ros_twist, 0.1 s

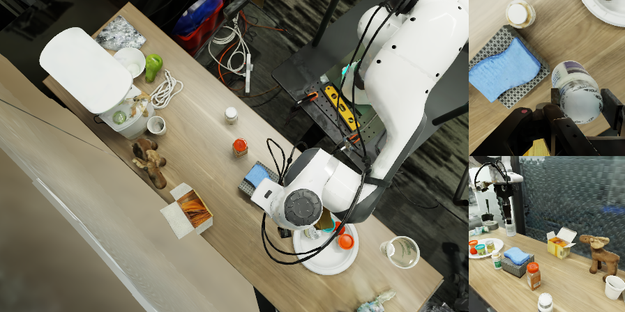R 567 153 211, 0 0 -100, 49 87 0, 39. Camera 677 96 1165, -12 -15 -98, -78 62 0

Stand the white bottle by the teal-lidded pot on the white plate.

twist: {linear: {x: -0.014, y: 0.122, z: 0.031}, angular: {x: 0.00, y: 0.00, z: 0.00}}
gripper: {position: 0.000}
